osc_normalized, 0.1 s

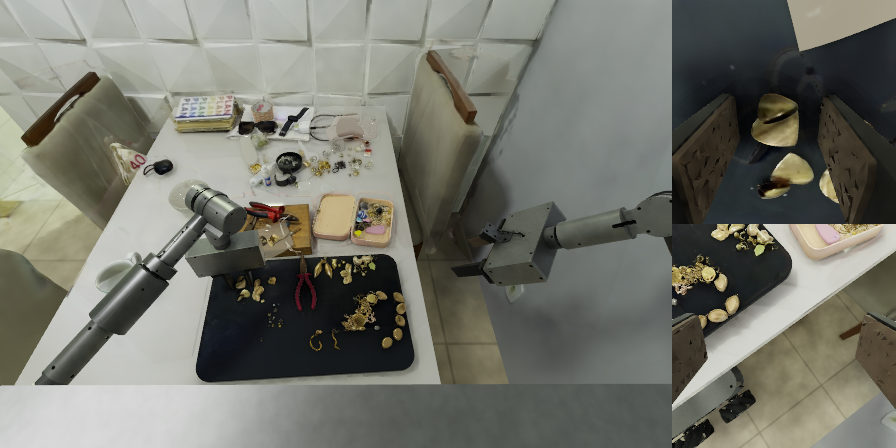R 439 -266 170, 33 47 -82, 82 -57 0, 78. L 470 241 12, 0 0 -100, 20 -98 0, 40. Base. Head 0 51. Camera 85 1 720, 62 0 -78, 0 -100 -1

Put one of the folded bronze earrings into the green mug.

[0.000, 0.000, 0.000, 0.000, 0.000, 0.000, -1.00, 0.000, 0.000, 0.000, 0.000, 0.000, 0.000, 0.03, 0.000, 0.000, 0.000, 0.000, 0.000]
